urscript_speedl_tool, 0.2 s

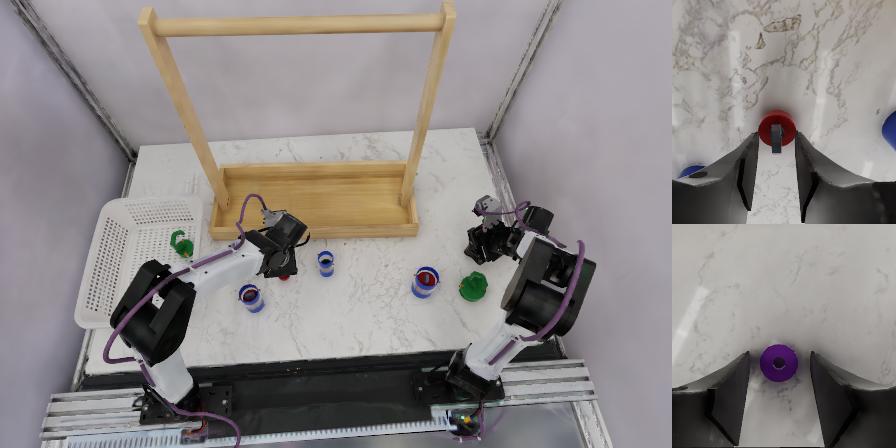R 363 946 476, -40 70 59, 84 2 54, 49. L -153 933 403, -6 91 42, 99 1 13, 28. Camera 965, -1 87 50, 100 1 0

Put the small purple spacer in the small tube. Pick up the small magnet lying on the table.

speedl(in_tool([-0.006, -0.001, 0.001, 0.04, -0.04, -0.01]), a=5) # right
rq_move(227) # right
speedl(in_tool([0.003, -0.002, -0.003, 0.02, 0.00, 0.00]), a=5) # left
rq_move(255) # left
